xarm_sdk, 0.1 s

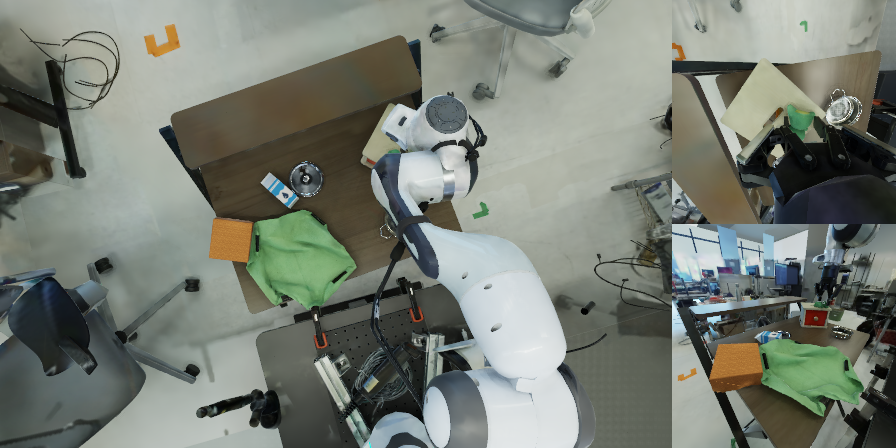R 680 -169 133, 1 1 -100, -100 2 -1, 50. Camera 501 54 1126, 6 -2 -100, -22 -98 0
arm.set_servo_cartesian([680.2, -168.8, 133.2, -179.7, 0.5, -91.2])
arm.set_gripper_position(480)

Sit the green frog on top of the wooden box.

arm.set_servo_cartesian([679.2, -169.6, 134.0, -180.2, 0.0, -91.6])
arm.set_gripper_position(481)
